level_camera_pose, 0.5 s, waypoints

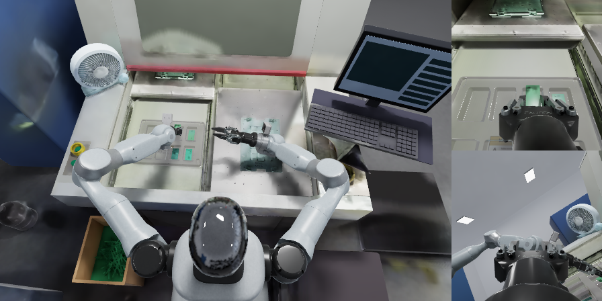R -41 1015 639, -95 -32 3, -15 51 85, 55. L -251 1249 801, 3 79 62, 100 0 -5, 33. Camera 1301, 1 88 47, 100 -1 0
R490754410405468503485551585055 L437812450503579562600500495033

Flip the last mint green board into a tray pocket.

L437821450503579562600500495000
